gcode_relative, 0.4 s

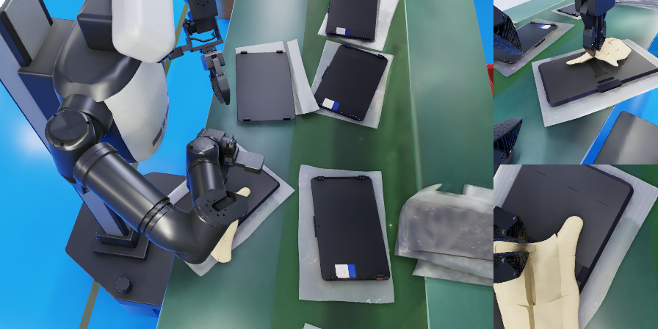R 237 -42 72, 2 -1 -100, -13 -99 0, 9. L 210 208 172, 35 -61 -71, -35 61 -71, 80. Camera 404 -660 1242, -7 52 -85, 99 14 0

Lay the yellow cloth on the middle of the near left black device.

T1 G91 G1 X2.0 Y19.3 Z-8.2 A0.0 B0.0 C0.0 S0.0
T2 G91 G1 X0.0 Y0.0 Z0.0 A0.0 B0.0 C0.0 S79.9
